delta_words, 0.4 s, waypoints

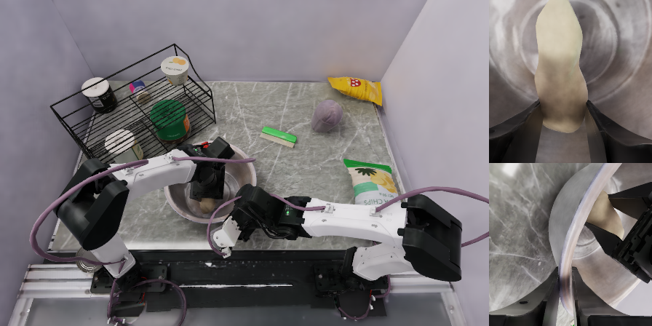R -7 760 292, -61 76 23, -54 -61 58, 15. L -93 809 353, 2 97 23, 100 -1 -5, 45. Camera 861, 2 86 51, 100 -2 0

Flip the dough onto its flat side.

R right 0 close 8 L right 16 up 51 away 26 tipaway 21 cw 11 tipright 5 close 2
